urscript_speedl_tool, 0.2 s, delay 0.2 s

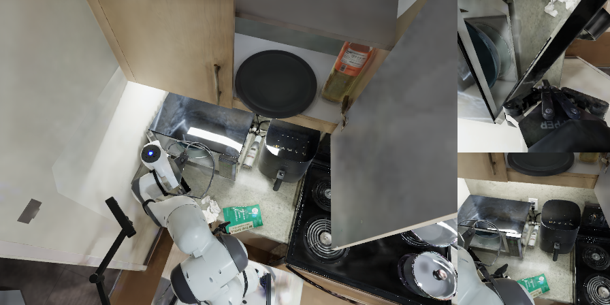R -299 1201 473, -8 97 21, -35 18 -92, 1. Camera 1474, 0 91 42, 100 0 0

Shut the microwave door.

speedl(in_tool([0.086, -0.109, 0.018, 0.20, 0.14, -0.03]), a=5)
rq_move(255)
